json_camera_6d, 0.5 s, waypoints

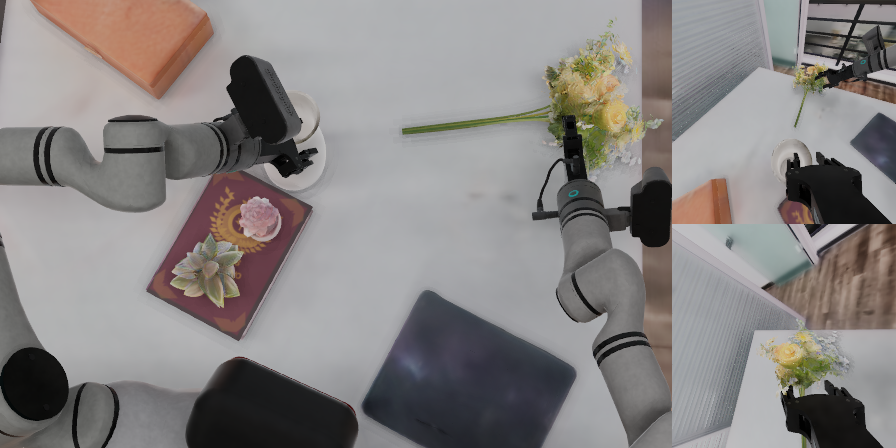R 330 -113 1262, 12 -58 80, 19 81 56, 63. L -48 -109 1141, 46 -14 88, 45 89 -10, 39. Camera 1344, 0 -18 -98
{"right": {"position": [0.330, -0.113, 1.262], "rotation": [0.975, -0.080, -0.208, 0.186, 0.809, 0.558], "gripper": 0.063}, "left": {"position": [-0.048, -0.109, 1.141], "rotation": [0.766, -0.442, -0.466, 0.452, 0.887, -0.098], "gripper": 0.039}}

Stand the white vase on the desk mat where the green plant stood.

{"right": {"position": [0.330, -0.105, 1.251], "rotation": [0.975, -0.078, -0.210, 0.185, 0.810, 0.557], "gripper": 0.064}, "left": {"position": [-0.047, -0.106, 1.148], "rotation": [0.766, -0.439, -0.470, 0.448, 0.888, -0.099], "gripper": 0.038}}
